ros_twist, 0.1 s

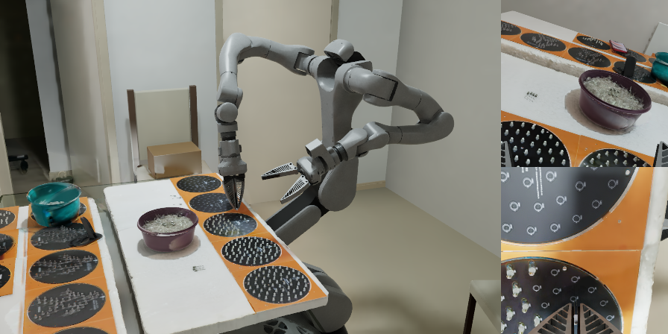R 436 90 81, -1 28 -96, -100 1 1, 3. L 364 264 204, 93 0 -37, 12 -95 29, 119. Camera 977 1675 840, -33 -88 -34, -94 35 0

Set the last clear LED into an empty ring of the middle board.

right_twist: {linear: {x: 0.000, y: 0.000, z: 0.000}, angular: {x: 0.00, y: 0.00, z: 0.00}}
right_gripper: {position: 0.000}
left_twist: {linear: {x: 0.000, y: 0.000, z: 0.000}, angular: {x: 0.00, y: 0.00, z: 0.00}}
left_gripper: {position: 0.119}
